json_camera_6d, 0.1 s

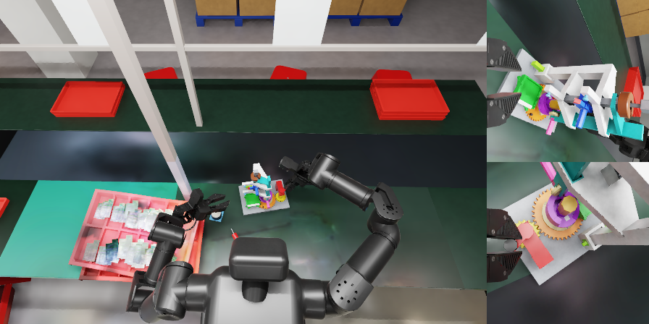R 220 121 1339, -28 39 88, 40 -78 47, 16. L -87 178 1246, 68 -16 72, 62 66 -43, 28. Camera 1319, -2 -53 -85
{"right": {"position": [0.220, 0.121, 1.339], "rotation": [-0.871, -0.487, -0.060, 0.405, -0.782, 0.475], "gripper": 0.016}, "left": {"position": [-0.087, 0.178, 1.246], "rotation": [0.403, -0.736, -0.543, 0.617, 0.657, -0.433], "gripper": 0.028}}

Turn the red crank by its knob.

{"right": {"position": [0.214, 0.122, 1.339], "rotation": [-0.874, -0.481, -0.071, 0.393, -0.784, 0.481], "gripper": 0.000}, "left": {"position": [-0.087, 0.178, 1.246], "rotation": [0.403, -0.737, -0.543, 0.617, 0.657, -0.433], "gripper": 0.029}}
